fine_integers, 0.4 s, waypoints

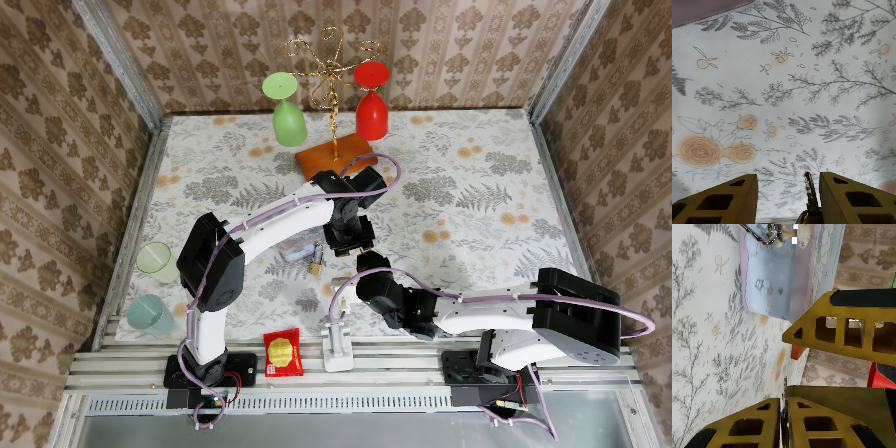R 220 -40 106, 86 30 -42, 35 26 90, 2. L 244 -19 103, 1 -18 -98, 20 -96 18, 29. Camera -165 6 938, 49 2 -87, -1 -100 -3
22033,-3983,10629,11498,18700,10933,224,24373,-1853,10290,29417,2938,-186,2901

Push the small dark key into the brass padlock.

22416,-7185,9829,11577,18251,10089,0,23419,7152,10790,29874,262,5543,4084
